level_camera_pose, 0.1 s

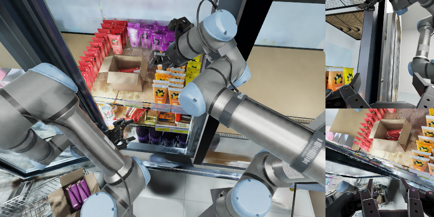R -26 522 546, -55 76 35, 83 48 28, 49. L -139 780 424, 91 -38 17, 14 -9 -99, 87. Camera 928, -1 83 56, 100 2 0
R493630386445576535583548528049 L465695356591462517514491401087

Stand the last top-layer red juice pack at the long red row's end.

R494630386445576535583549526048 L465695356591462517515491401087
